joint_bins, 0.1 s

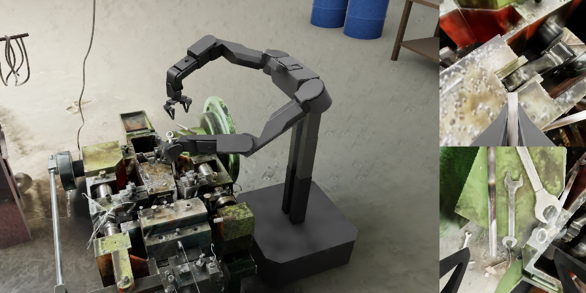R joints -98 38 115 -68 -1 74 -22, 504 -285 124, -8 15 -99, 86 52 0, 99. L joints 55 6 -52 36 38 -3 -40, 656 -65 3, 55 -39 -74, -56 -83 1, 10. Camera 871 1506 1155, -26 -78 -56, -95 32 0

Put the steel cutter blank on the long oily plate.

128 128 128 128 128 128 128 255 128 128 128 128 128 128 128 0
